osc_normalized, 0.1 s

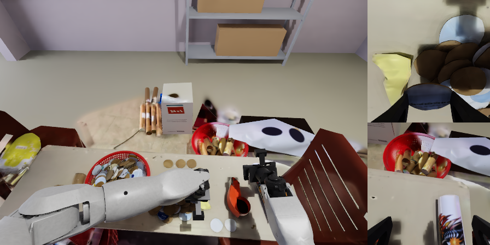R 587 -271 140, 77 -5 -63, 4 -99 13, 89. L 470 5 64, 8 4 -100, -2 100 4, 46. Base. Camera 158 60 880, 69 0 -73, 0 -100 1

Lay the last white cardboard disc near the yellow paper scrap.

[0.000, 0.000, 0.000, 0.000, 0.000, 0.000, -0.98, -0.119, -0.028, -0.010, -0.001, -0.011, 0.166, 0.12, 0.000, 0.000, 0.000]
